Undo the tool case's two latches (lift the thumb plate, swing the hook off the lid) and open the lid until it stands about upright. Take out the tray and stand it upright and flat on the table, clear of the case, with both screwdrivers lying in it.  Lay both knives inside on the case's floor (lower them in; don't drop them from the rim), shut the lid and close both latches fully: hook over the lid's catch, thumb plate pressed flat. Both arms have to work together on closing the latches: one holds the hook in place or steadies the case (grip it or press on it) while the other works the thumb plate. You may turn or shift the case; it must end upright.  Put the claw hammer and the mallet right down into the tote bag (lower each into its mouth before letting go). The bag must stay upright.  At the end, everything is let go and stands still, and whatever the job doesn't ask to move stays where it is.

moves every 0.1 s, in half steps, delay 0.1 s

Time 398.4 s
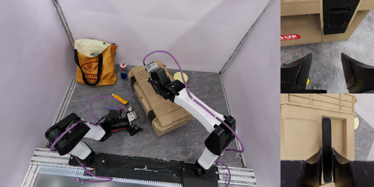C557 R532684382494564577585463537018 L510724340593527526528498404068

R530506526513526491490 L513480511504500494500
R530506526511524491490 L509488507
R528506524511522491490 L504496502
R526506520509520493490
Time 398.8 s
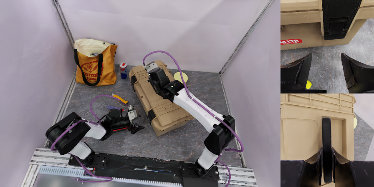C557 R532684383498562579586461533018 L512722342593524527528499404068

R524504518508516495490
R519504515506514496490
R515504511504510498490
R511504507504506500490
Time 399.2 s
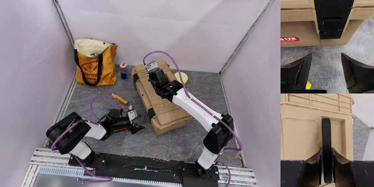C557 R534684385504559580586457527018 L512722342593524527528499404068

R506504506
R502504504
R500504502
R498504500
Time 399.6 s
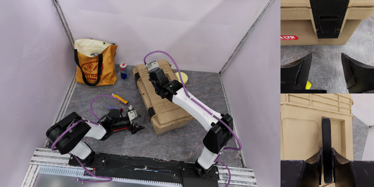C557 R535684385506559581587457525018 L512722342593524527528499404068

R498504500
R498504500
R498504498
R496504498
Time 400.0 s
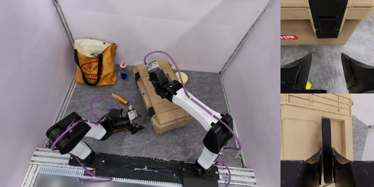C557 R536684386506558581587457524018 L512722342593524527528499404068

R498504498
R496504496
R496504496
R498502498 L508500501500500500494
